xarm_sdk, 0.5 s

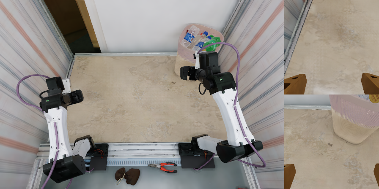R 317 -255 347, 74 2 -67, 4 -100 2, 92. L 231 377 238, 54 17 -83, 30 -95 0, 63. Camera -166 0 962, 49 0 -87, -1 -100 -1
right.set_servo_cartesian([316.9, -254.6, 347.3, 178.5, -48.0, 3.2])
right.set_gripper_position(839)
left.set_servo_cartesian([230.5, 377.1, 237.5, -180.0, -34.2, 17.4])
left.set_gripper_position(578)

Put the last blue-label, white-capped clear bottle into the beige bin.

right.set_servo_cartesian([296.0, -255.1, 321.8, 179.1, -49.2, 1.0])
right.set_gripper_position(847)
left.set_servo_cartesian([230.4, 377.1, 237.4, -179.8, -34.1, 17.3])
left.set_gripper_position(588)
